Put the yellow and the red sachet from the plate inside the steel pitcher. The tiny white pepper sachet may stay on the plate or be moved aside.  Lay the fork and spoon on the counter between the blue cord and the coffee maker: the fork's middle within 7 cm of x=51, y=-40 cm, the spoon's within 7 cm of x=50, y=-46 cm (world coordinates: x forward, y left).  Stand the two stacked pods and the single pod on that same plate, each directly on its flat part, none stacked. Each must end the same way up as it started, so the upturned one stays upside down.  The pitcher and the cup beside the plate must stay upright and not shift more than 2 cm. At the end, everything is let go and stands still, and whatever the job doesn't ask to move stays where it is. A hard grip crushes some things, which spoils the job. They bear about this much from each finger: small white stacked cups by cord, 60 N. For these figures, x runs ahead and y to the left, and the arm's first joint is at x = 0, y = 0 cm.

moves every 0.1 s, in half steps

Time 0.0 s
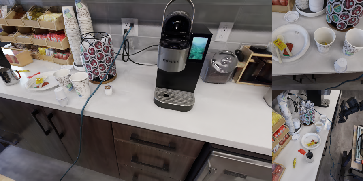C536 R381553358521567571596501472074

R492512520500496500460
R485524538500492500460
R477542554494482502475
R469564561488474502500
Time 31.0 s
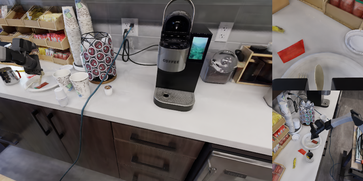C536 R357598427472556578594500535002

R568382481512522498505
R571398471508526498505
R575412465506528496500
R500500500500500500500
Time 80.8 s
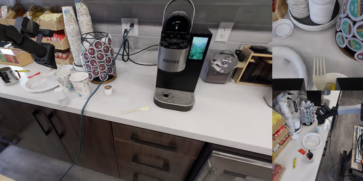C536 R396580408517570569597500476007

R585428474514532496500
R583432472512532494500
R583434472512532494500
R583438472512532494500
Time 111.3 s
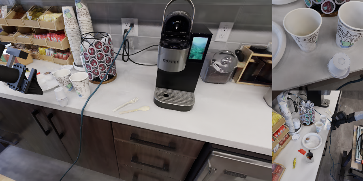C536 R391589369536568564588499452065

R525480468502492500500
R527482468502492498500
R524478474504492498500
R512476482506492498500
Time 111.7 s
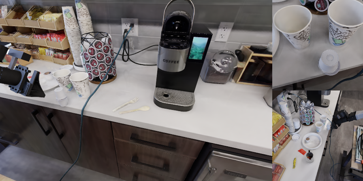C536 R396590364535568564588499452065

R510478486506494498500
R510480486504494498500
R514480486504494498500
R516478486504496498500
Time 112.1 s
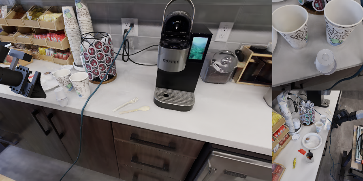C536 R398590363534569564588500453065

R516480486506496498500
R514478486506496496500
R508478490506494496500
R504476496506494496500
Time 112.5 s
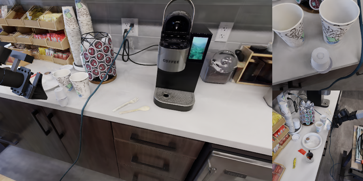C536 R399590361534569564588500453065

R502476498506494496500
R504476498506496496500
R504476498506496496500
R504476498506496496500
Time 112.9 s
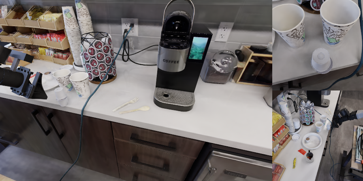C536 R399589361534568565589500454065

R502478498506498498500
R502488498
R500496498
hold
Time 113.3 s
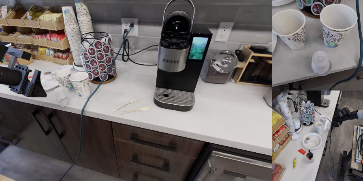C536 R400587361534566567589500455065

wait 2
R512502520502500498500
R523504542504500496500
R537504567508500494500
R544500581510502494500
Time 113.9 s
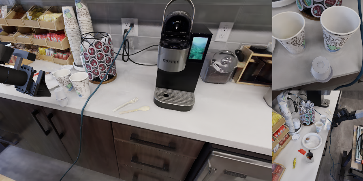C536 R402589366534565568589500455065

R546486583512502494500
R543480579512502494500
R533494561508502496500
R525510544
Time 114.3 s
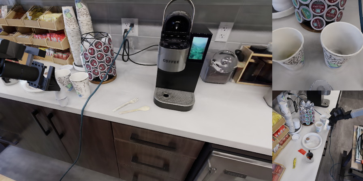C536 R407589375536561571589500455065

R516524526498502500500
R512528520496502502500
R512524518496502502500
R512520518496502502500
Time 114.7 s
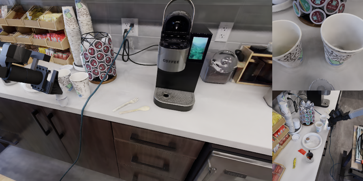C536 R407595376534565568589500455065

R512508520
R512506520
R512504520500502500500
R512510518
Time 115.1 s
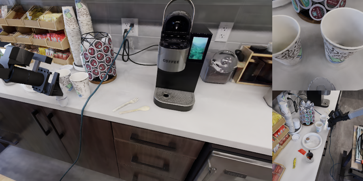C536 R407597376534566567589500455065

R512512518498502500500
R512512518
R512506518
R512500518
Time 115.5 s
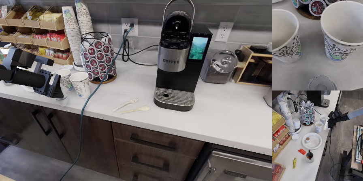C536 R407599375533568566589500455065

R512496520
R512496520
R512496520
R510496516
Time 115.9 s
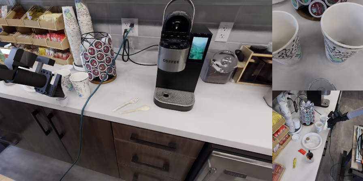C536 R408600377533567566589500455065

R508494510
R504496506
R502498504
hold
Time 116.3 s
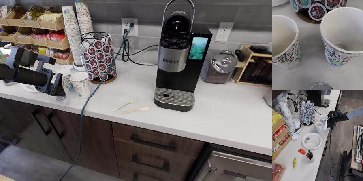C536 R409599378534567567589500455065

hold
R500500500500500502495
R500500500500500502495
R500500500500500502490
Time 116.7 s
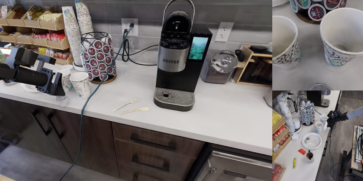C536 R409599378534566567589500455057

R498502498500500502490
R498502498500500500490
R498502498498500500490
R498502498498500500490
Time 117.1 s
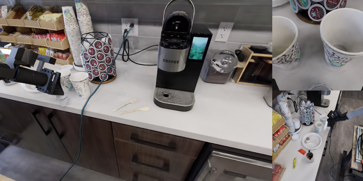C536 R409599378534566567589500455039

R498502498500500502490
R500502498500500502495
R498502498500500500495
R500482500504500498495
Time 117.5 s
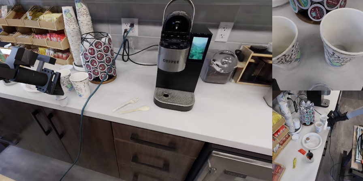C536 R409599378534566567589500455038

R502462502508500496505
R502434504514500492500
R502406504522500488500
R498404506520500488500
R492420504516500492500
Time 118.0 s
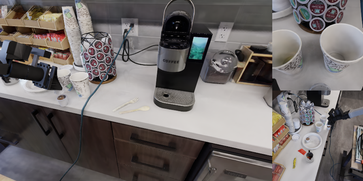C536 R409590378536561571589500455038

R482454500508500496500
R474472500506498498500
R450484505506496498500
R428494505506492498500
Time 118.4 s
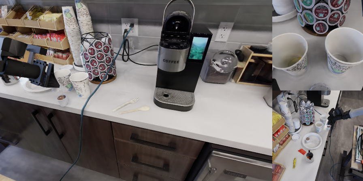C536 R405588380535560572590500456038

R414506506504492498500
R412520504500492500500
R418520510498492500500
R422518519500492502500
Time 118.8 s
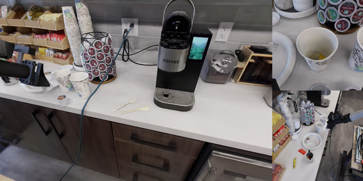C536 R391589384530559575593500462038

R427518529498492502500
R431522539496492502500
R439518553496492502500
R445502565500492500500
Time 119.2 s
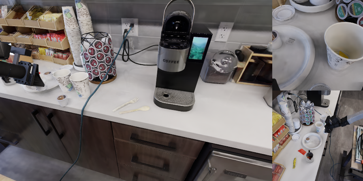C536 R380594390525562574595500468038

R453490575504492500500
R457490577502492500500
R463494579500492500500
R467496579500492500500
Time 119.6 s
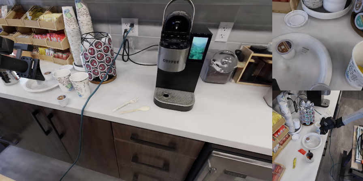C536 R373593404521562576596500473038

R470500583502494500500
R474502584
R478512582
R483518578
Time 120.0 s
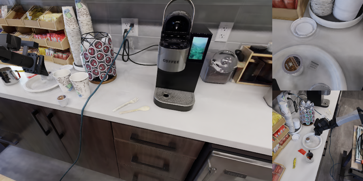C536 R371595418519562576597501475038

R487532556
R489540538
R490544516496498500500
R490540510496498500500
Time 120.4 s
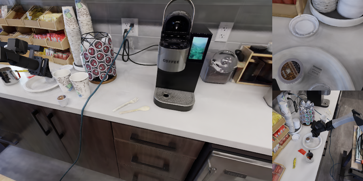C536 R370602422519564575597500475038

R490530506496498500500
R490514508
R490512508
R490510506500498500500
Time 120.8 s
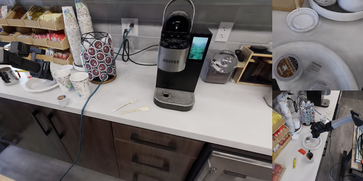C536 R370606422519565573597500475038

R490516504
R490522502498498500500
R490518502
R490516502
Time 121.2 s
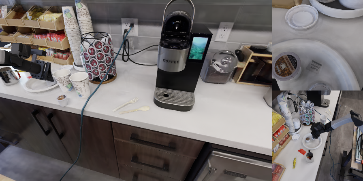C536 R370608422519566573597500475038

R490514504498498500500
R490514502
R490514502
R490510502
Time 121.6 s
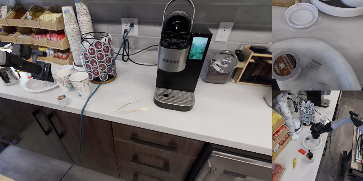C536 R370609422519567572597500475038

R490508502
R490508502
R490508502
R490508502
R490508502
R490508502
R492508500
R494508500
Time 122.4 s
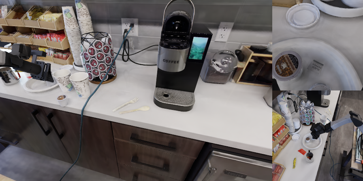C536 R369609423519566573597499475038

R496508498
R498508498
R498506498
R498506498
R498506498
R498506498
R498506498
R500506496
R500506496
R500506496
R500506496498500500518
R500506496498500500518
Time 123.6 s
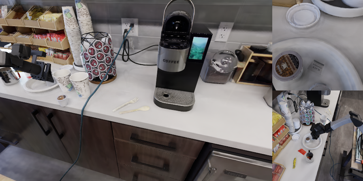C536 R369611423519567572597499475051

R500504498498500500512
R502488500
R504456506508500500500
R504432510514500500500
R504404514518500500500
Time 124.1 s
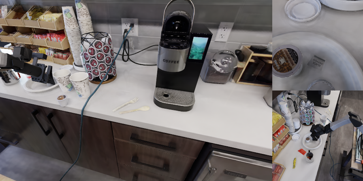C536 R369613422519568571597499475055

R504374516524502498500
R504366512524502498500
R504372504522502500500
R502396484516502500500
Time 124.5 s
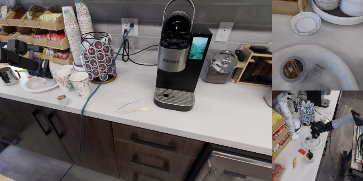C536 R369601423519563575597500475055

R501422464510504500500
R505446436506508500500
R507460422504510500500
R514466416504512500500
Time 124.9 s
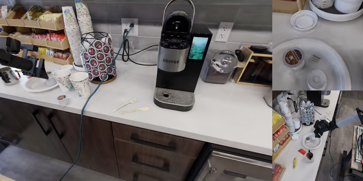C536 R369599413520565574596500473055

R519462420504514498500
R527462422506514498500
R535462423506516498500
R545468423506518498500
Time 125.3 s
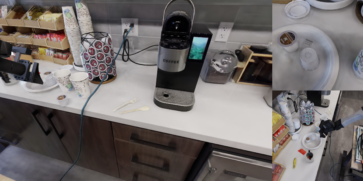C536 R369598399523566571595499470055

R553470425506518498500
R563470427506520498500
R565470429504518498500
R567468433504516498500
